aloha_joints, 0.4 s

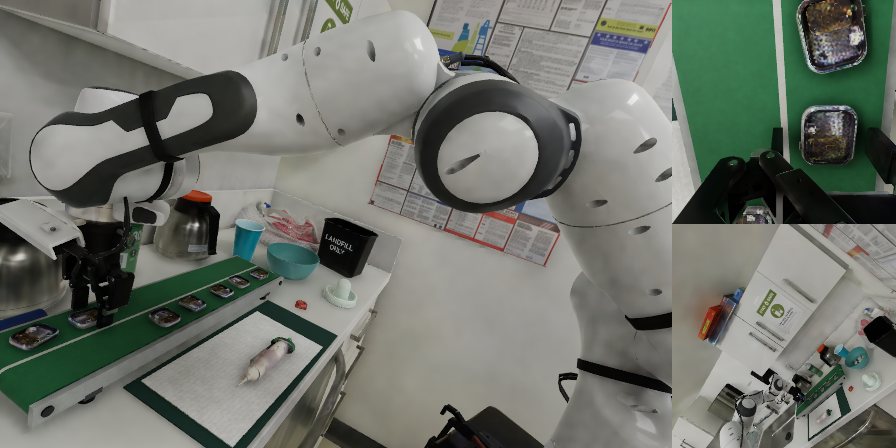R joints 52 52 -21 -74 18 122 93, 592 444 63, -2 -2 -100, 92 40 -2, 63. Camera 35 532 432, 69 -69 -23, -63 -72 29
[0.902, 0.914, -0.368, -1.295, 0.322, 2.127, 1.631, 0.72]

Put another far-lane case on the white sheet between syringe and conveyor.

[0.896, 0.932, -0.358, -1.295, 0.328, 2.169, 1.600, 0.66]
